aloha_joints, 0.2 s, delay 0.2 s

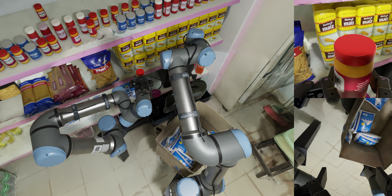R joints -38 -104 -54 -126 100 34, 373 36 803, -29 -9 -95, 26 -96 1, 76. L joints -115 -53 -136 -40 150 -46, 307 271 765, 66 65 -38, 70 -71 0, 52. Camera -184 -175 1634, 40 32 -86, 63 -78 0
[-2.003, -0.918, -2.376, -0.703, 2.626, -0.796, 0.59, -0.667, -1.819, -0.942, -2.204, 1.753, 0.602, 0.87]

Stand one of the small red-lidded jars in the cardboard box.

[-2.242, -1.202, -2.409, -0.340, 2.600, -0.744, 0.14, -0.657, -1.879, -0.863, -2.251, 1.779, 0.587, 0.87]
